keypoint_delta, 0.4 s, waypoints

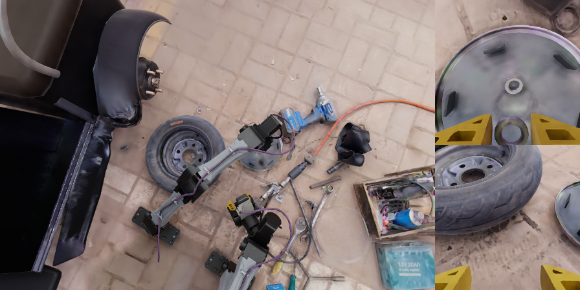R 57 1143 31, -42 48 77, 88 2 47, 42. L 168 1191 279, 29 93 23, 72 -5 -69, 21. Camera 1295, -1 98 21, 100 1 0

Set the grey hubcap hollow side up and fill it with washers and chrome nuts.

R500500500496500498504501502 L536523475479505506511503478
